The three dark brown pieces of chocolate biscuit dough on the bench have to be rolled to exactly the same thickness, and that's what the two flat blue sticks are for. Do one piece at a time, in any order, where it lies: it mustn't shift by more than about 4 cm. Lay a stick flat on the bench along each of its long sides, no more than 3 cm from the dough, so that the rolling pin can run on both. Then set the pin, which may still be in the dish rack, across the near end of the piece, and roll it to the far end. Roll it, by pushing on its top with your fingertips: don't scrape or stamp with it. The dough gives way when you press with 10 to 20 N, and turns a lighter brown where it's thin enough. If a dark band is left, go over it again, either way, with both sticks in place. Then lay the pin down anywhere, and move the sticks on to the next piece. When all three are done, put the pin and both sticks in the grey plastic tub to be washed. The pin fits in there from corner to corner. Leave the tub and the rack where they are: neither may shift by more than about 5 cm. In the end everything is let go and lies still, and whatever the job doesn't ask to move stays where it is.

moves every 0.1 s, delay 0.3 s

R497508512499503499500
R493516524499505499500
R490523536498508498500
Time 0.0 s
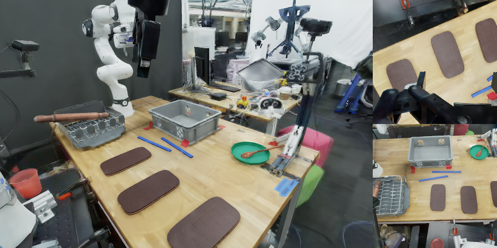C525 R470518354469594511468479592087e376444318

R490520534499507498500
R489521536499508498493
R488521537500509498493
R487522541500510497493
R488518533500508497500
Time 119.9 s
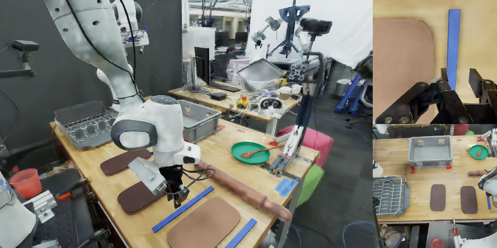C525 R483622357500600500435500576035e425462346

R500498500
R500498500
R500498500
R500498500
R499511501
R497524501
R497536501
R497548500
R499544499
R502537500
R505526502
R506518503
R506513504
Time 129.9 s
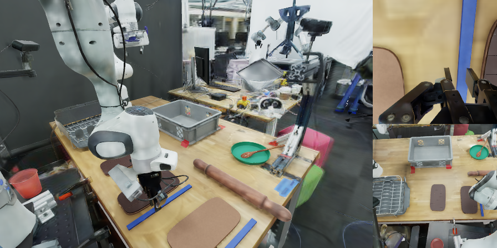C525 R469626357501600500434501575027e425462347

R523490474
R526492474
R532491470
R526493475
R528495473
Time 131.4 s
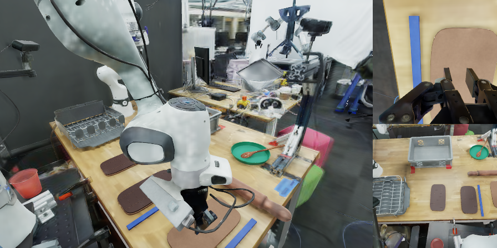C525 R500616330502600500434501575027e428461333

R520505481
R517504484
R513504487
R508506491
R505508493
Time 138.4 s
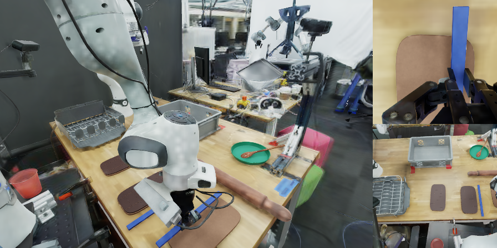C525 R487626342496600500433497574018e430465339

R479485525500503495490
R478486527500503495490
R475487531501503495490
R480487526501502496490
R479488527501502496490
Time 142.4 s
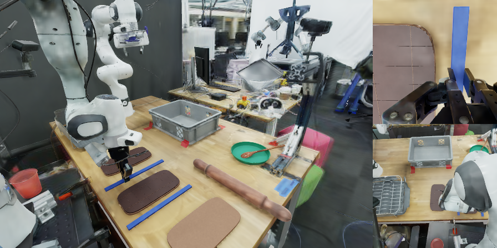C525 R431630395500600500434500575018e407463369

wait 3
R500503501
R500508502
R500511502
R500514502
R499514502
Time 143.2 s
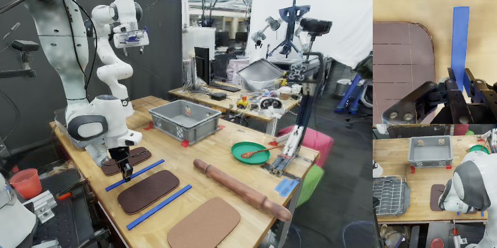C525 R431630395500600500434500575018e407464370

R499513502
R500510502
R500507502
R500504502
R500501502
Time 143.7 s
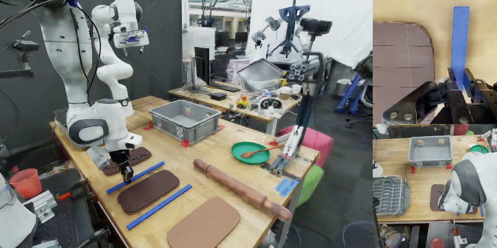C525 R431634396501600499434501575018e409467373

R500500501501501501514
R500500501501501501509
R500500501501501501509
hold
hold
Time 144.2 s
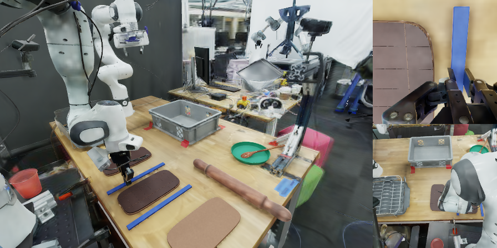C525 R431635396501600500434501575025e410468373

hold
hold
hold
hold
hold
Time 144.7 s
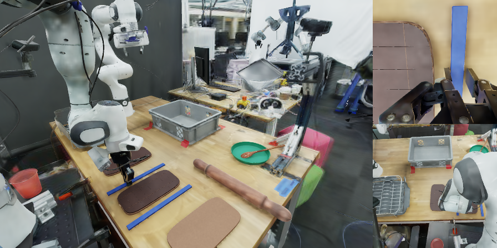C525 R431635396500600500435500576027e410467372

hold
R500497499
R500494499
R500480499
R500467499
R515455497499505500500
R528446494499512501500
R537451491500517501507
R540461492501520501507
R536474493501519501506
R538484494500519502500
R540488495499520502500
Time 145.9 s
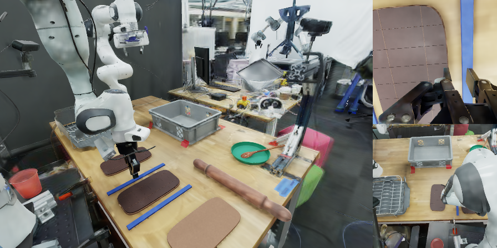C525 R443623395502600500445501584034e404460366

R538490497499519502500
R542491497499519502507
R543493496499519502507
R542495496499518501506
R544497495499519501500
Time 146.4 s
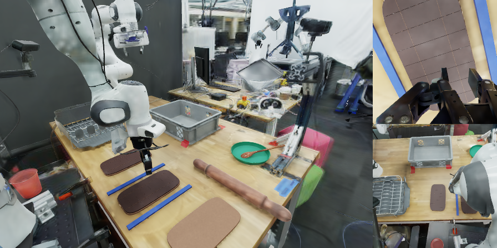C525 R458618393501600501466500594034e405458363

R546497495499520502500
R543498495499519502500
R546498496499520502508
R547498496499520502508
R544498497499519502507
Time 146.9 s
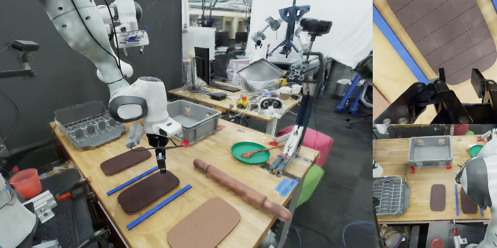C525 R473616391501600500489500599041e409460363

R546498497500520502500
R547498497500521502500
R544499497500520502500
R546499498500520502507
R548499498500521502508
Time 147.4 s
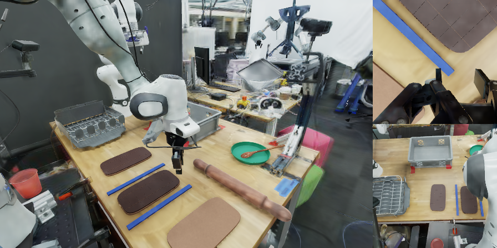C525 R488615390501600500509500600049e414464365

R545499499500520502507
R547499499500520501500
R549500499500521501500
R546500499501519501500
R547500499501520502508
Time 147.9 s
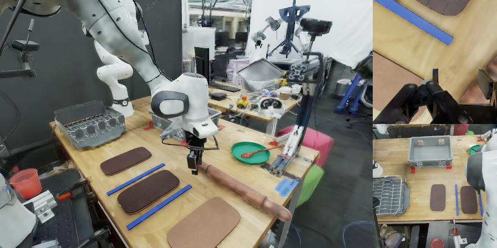C525 R506614387501600499535501594056e421471368

R549500498501520502508
R547500499500519502507
R545501500500518501500
R539502501500516501500
R533503502501514501500
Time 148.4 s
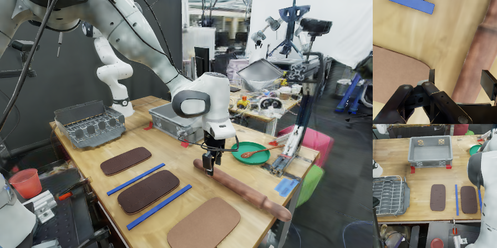C525 R522614386500600499556500583064e428479369

R528502502501512501500
R524500502501510501500
R517502502500507501500
R512503503500505501500
R508505503501504502500
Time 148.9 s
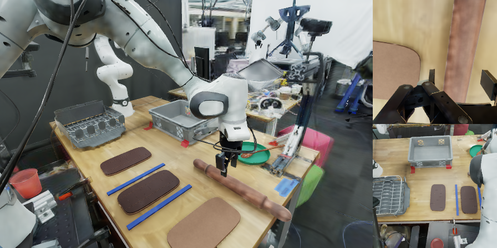C525 R533615385501600499568500574064e433486370

R506506503501504502500
R506506502501503502500
R505505503501503501500
R504502504501503501500
R503500504
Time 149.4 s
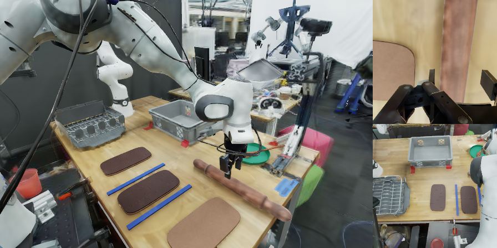C525 R536618385500600499571500571064e436490370

R503497505
R503496504
R503496504
R503496504
R502497503
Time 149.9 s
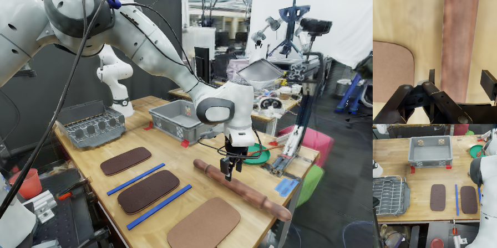C525 R536620384500600499571501570064e437492370

R502498501
hold
hold
hold
hold
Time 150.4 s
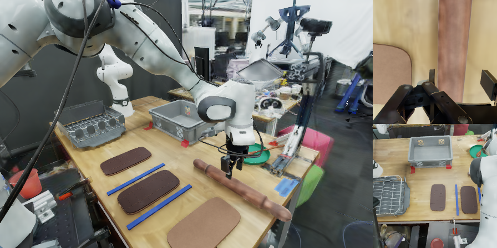C525 R537619385500600500573500569064e437492370

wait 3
R500512499
R500524498
R501536498
R502543499
R505539501
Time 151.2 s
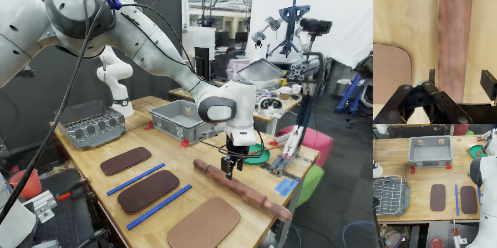C525 R537620385499600500573501568064e437493371

R506532502
R507519503
R507508503502499498500
R506501503503499498500
R505499503503499499500
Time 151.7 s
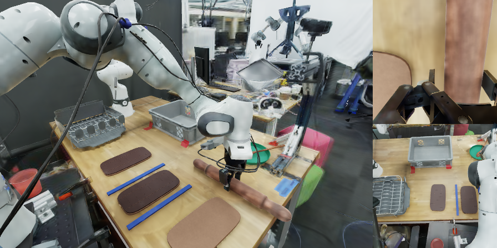C525 R536633384498600497573503568064e439501372

R504499503503499499500
R503499502
R502499502502499499460
R501499501502499499460
R499498501501499500460
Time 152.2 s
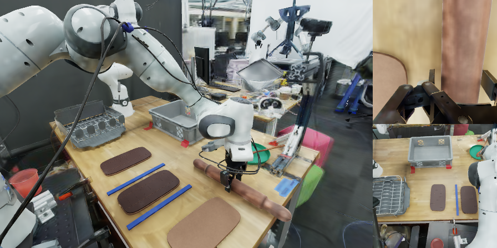C525 R537634384499600498573502568064e440503372

R498497501500499500460
R498497500500499500460
R498497500500499500460
R498497500
R498497500
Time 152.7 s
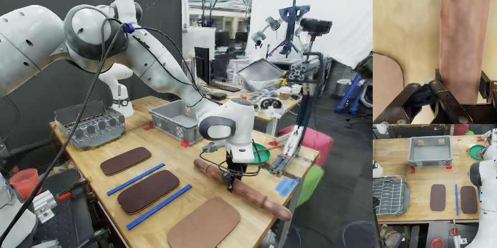C525 R538635385500600500573501568050e441503371

R498497500
R498497500
R498487499
R498476499
R484465496
R470456493
R455461490
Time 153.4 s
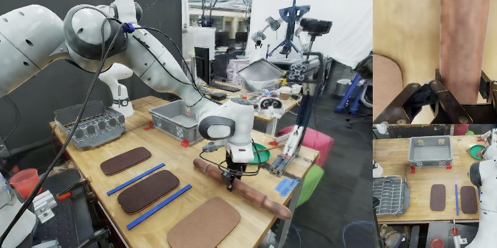C525 R538634385500600500573500569050e440502371

R446469487
R442478485
R453485485
R455487484
R457487485498501499490
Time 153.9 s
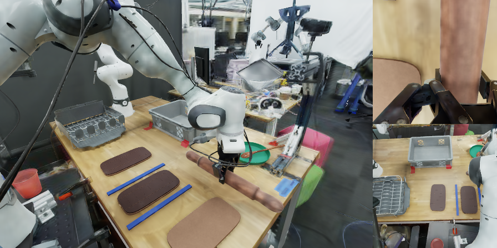C525 R526624385499600502573499569050e434488371

R456487485
R463486487
R462486489
R461486489500502499490
R458486489500503499490
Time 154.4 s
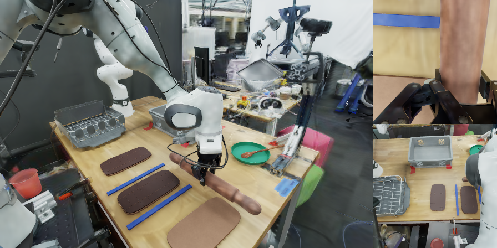C525 R510623382498600500572501569050e426479371

R465487491501503499490
R464488491501503498490
R463488491501503498490
R459489491501503498490
R466490493502503498490
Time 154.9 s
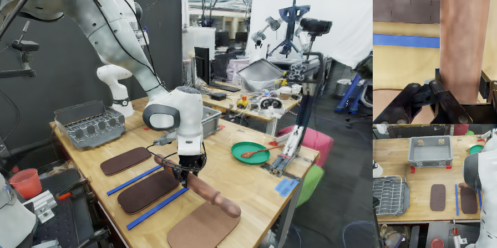C525 R493622379498600498572503569050e419470369

R464490494502503498490
R463491495502502498490
R460491494502502498490
R467491496502502498490
R466492496502503498490
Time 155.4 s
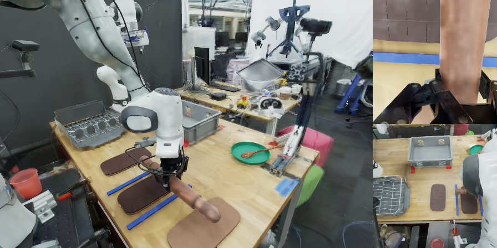C525 R477622375498600498573503568050e413465367

R465493496502503498490
R461494495502503498490
R468493496502503498490
R466494496502503498490
R467495496503503498490
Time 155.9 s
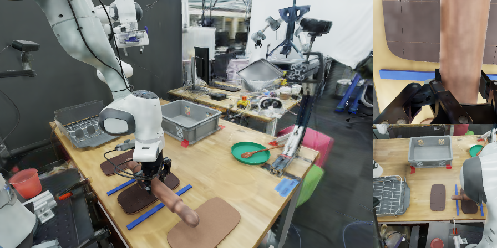C525 R462623373498600498573503568050e409461365

R466496497503503498490
R470496496502503498490
R484494497502503499490
R489494498502503499490
R492494499503503498490
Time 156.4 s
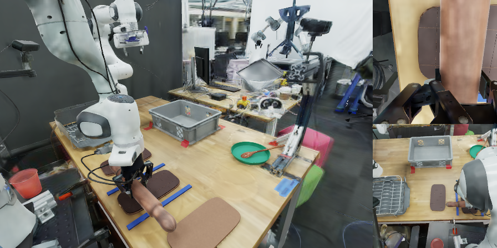C525 R446625371498600498574503568050e406459364

R492494500503503498490
R492495500502503498490
R494495500502503499490
R495495501502503499490
R496495502502503499490
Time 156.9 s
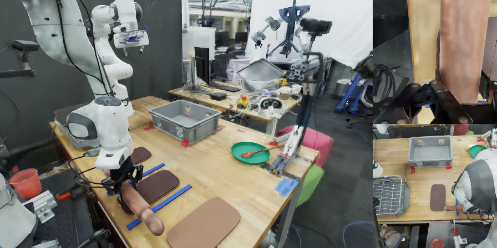C525 R440625369498600498574503568050e407459363

R496495501502503498490
R496496501502503498490
R499496502502503499490e496498499
R503497503502503499490e495498500
R505497505501503499490
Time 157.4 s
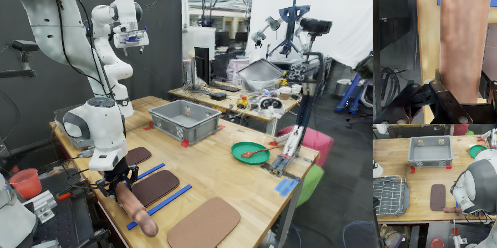C525 R435625368499600498574502568050e408459362

R505497506502503499490
R505497507502503499490
R505497507502503500490
R506497507502503500490
R505497507502502500490
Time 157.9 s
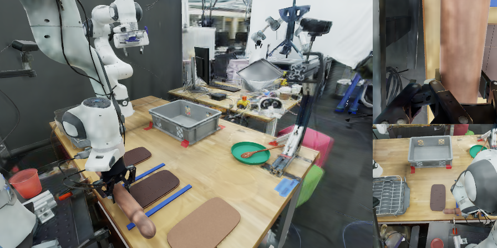C525 R435625367499600498574502567050e407459362

R503498506
R501499504
hold
hold
R499501498
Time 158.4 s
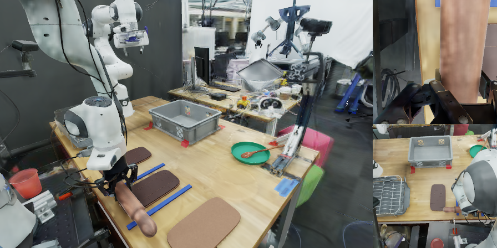C525 R436624369500600500575500566050e406458362

R499501498
R499501497
R498501497
R498501497
R498501497
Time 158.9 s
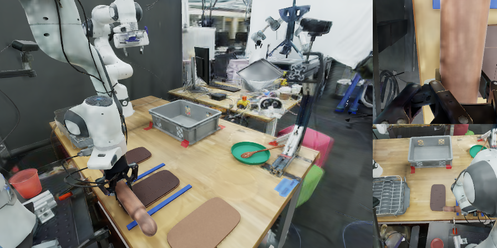C525 R436624370500600500575500566050e406458362

R499501497
R499501498
hold
hold
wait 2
R500508500
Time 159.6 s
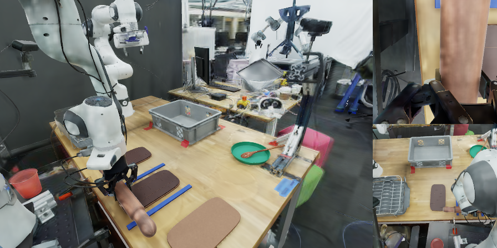C525 R436624369499600500575501566050e407459362

R500515500
R501519500
R505521501
R507521503
R506519503
R506515502
R506512502
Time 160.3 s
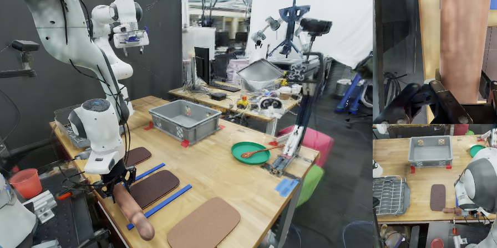C525 R435627369498600501575500566050e409461364

R505509502
R504508503
R503506503
R502506503
R502506502499500499518
